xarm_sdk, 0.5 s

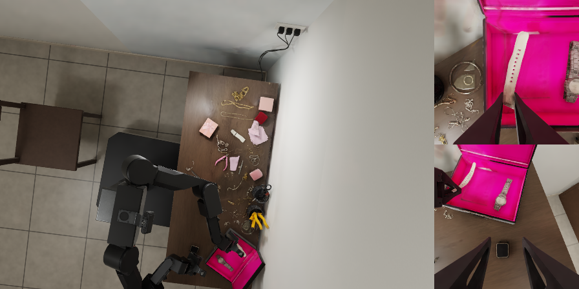R 371 -276 134, 56 -10 -82, -19 -98 0, 51. L 534 -151 64, 39 -20 -90, -46 -89 0, 18. Camera 283 426 2003, 3 -3 -100, 98 20 2
right.set_servo_cartesian([370.5, -276.1, 133.9, -179.7, -34.8, -11.0])
right.set_gripper_position(437)
left.set_servo_cartesian([533.8, -151.2, 64.0, -180.0, -25.8, -27.2])
left.set_gripper_position(151)

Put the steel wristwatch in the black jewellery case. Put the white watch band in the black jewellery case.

right.set_servo_cartesian([370.4, -276.0, 133.7, -179.7, -34.8, -11.0])
right.set_gripper_position(446)
left.set_servo_cartesian([532.9, -148.8, 45.2, -180.5, -25.0, -26.2])
left.set_gripper_position(115)
